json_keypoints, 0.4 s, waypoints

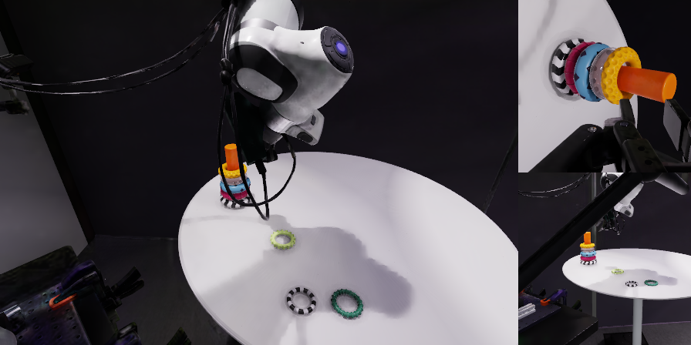R 582 -19 238, 13 72 -68, 13 67 73, 30. Camera 180 -472 501, 61 63 -48, 71 -70 -1
{"arm": {"points": [565.8, -104.8, 319.8, 578.2, -35.5, 219.5, 584.8, -2.0, 255.9]}}

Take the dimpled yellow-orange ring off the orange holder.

{"arm": {"points": [584.5, -84.9, 276.4, 599.0, -10.6, 180.0, 605.4, 20.8, 218.1]}}
